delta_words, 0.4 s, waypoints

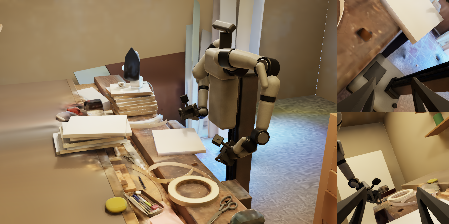R 107 703 1960, -17 -50 -85, -94 35 -2, 63. L 237 782 1553, -47 51 72, 51 -51 69, 44. Camera 913, 0 34 94, 100 0 0

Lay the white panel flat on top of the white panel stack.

R right 47 down 21 away 19 tipnear 4 cw 9 tipright 24 close 1 L left 12 down 20 away 50 tipaway 22 ccw 15 tipright 5 open 5
